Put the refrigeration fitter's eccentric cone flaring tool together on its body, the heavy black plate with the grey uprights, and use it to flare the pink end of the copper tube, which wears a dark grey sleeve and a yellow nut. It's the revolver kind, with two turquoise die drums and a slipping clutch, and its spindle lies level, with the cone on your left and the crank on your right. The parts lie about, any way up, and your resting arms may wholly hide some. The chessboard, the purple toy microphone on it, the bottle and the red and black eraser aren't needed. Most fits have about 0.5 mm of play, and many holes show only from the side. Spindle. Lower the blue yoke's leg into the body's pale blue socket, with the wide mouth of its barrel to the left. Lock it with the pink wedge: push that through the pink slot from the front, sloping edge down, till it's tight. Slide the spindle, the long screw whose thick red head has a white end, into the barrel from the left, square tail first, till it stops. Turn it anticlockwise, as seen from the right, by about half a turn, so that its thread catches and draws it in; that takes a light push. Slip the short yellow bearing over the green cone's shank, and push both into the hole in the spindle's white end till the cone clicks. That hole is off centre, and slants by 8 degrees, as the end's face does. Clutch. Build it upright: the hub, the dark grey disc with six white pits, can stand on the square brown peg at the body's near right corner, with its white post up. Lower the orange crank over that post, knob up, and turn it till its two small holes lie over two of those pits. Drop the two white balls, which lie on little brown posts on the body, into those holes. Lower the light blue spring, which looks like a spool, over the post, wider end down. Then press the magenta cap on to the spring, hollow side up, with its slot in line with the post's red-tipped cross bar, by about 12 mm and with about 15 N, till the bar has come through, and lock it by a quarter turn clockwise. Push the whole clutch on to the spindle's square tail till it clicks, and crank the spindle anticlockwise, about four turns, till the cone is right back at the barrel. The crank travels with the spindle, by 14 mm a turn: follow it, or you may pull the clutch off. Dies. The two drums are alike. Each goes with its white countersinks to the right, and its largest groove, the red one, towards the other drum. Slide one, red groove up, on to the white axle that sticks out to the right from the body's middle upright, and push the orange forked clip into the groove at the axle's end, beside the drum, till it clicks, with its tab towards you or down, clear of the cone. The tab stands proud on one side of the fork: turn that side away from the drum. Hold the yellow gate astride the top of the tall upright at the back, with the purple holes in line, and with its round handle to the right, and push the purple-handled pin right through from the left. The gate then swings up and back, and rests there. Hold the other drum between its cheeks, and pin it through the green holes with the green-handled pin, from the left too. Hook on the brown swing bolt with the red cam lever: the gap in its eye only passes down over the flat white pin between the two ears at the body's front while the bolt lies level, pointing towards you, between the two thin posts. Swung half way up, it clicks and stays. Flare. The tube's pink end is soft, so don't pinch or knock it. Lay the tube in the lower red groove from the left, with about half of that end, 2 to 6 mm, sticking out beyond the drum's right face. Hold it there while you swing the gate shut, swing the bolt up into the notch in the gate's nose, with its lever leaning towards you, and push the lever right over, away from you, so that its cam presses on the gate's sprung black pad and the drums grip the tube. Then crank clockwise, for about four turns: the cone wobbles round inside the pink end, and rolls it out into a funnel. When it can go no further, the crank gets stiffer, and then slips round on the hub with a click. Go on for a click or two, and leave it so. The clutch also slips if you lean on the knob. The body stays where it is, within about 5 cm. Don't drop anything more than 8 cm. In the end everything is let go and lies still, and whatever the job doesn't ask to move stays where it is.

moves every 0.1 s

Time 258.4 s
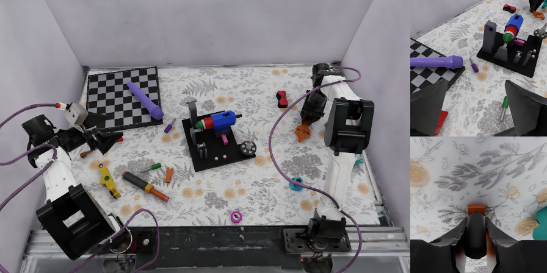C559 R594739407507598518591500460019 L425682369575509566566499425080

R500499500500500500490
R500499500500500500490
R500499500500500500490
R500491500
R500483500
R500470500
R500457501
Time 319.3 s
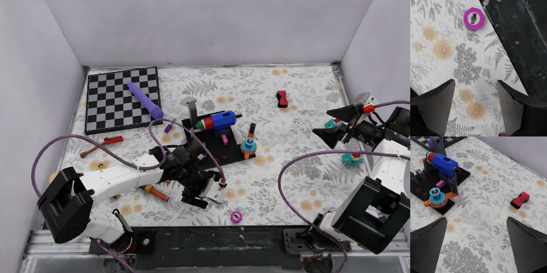C559 R582682370424511564564496576080 L497719321560575473453507412059

R496502497498498505500 L558522484507518518500
R497501497498499504500 L546519486506515515500
R498502498498499503500 L534516488505512514500
R498502498 L515509495504506509500
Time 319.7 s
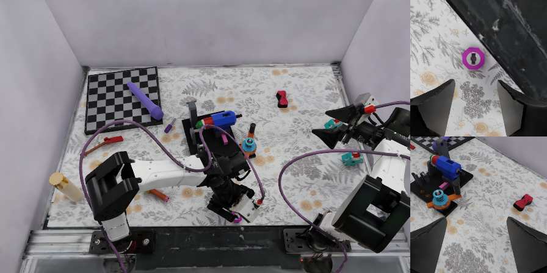C559 R581681369423509563563498578080 L515726314542584465435501424059

R499503499 L506503500504503506500
R500502499 L499500504503500503500
L499499504503500502500
L501498505
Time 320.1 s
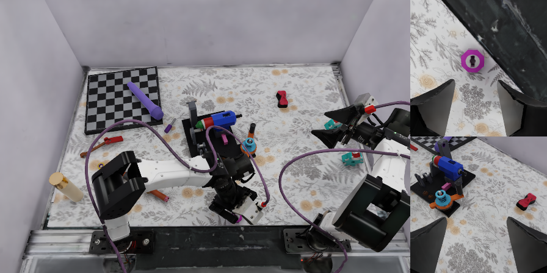C559 R581682369422508563563501578080 L516728313537586465434498425059

L502498505
L502498504
L502499503
hold
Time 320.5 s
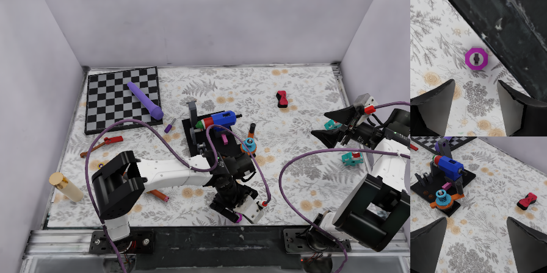C559 R581682369422508562563501578080 L516727314537587467434500425059

hold
hold
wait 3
L504508497500501499500
L507515494500502499500
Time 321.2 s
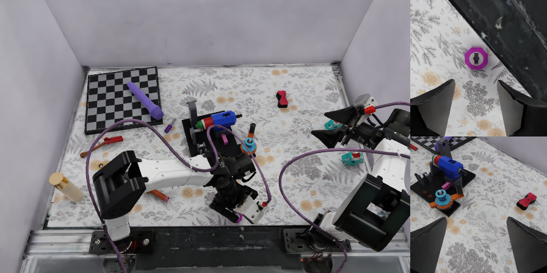C559 R581682369422508563563501578080 L516728314537587467434500425059

L508516494
L508518493
L506517494
L505517494
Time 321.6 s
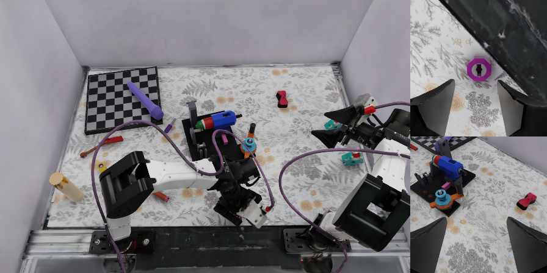C559 R581682369422508563563501578080 L520731313537587467432501427059

L502518494
L500518494
L499517495
L499516494
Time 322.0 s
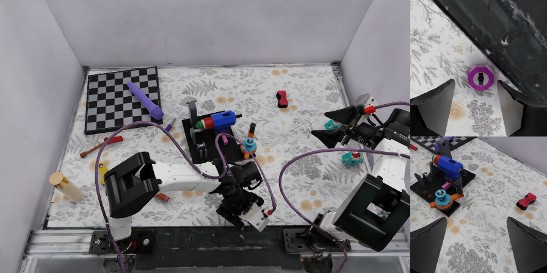C559 R581682369422508563563501578080 L521734312537587467431502428059

L498516494
L497514495499498502500
L496512496499498502500
L495510497499498502500
